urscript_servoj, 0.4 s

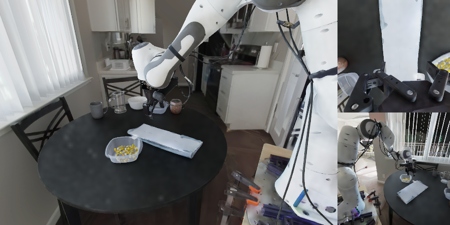R joints 11 23 -9 -111 -20 134 15, 622 -32 191, 3 -31 -95, -3 95 -31, 88. Camera 135 576 544, 52 -75 -41, -82 -57 1
servoj([0.1953, 0.3983, -0.1631, -1.9453, -0.3459, 2.3330, 0.2672])
rq_move(0)

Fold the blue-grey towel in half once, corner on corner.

servoj([0.1724, 0.3765, -0.1385, -1.9705, -0.3048, 2.3316, 0.2219])
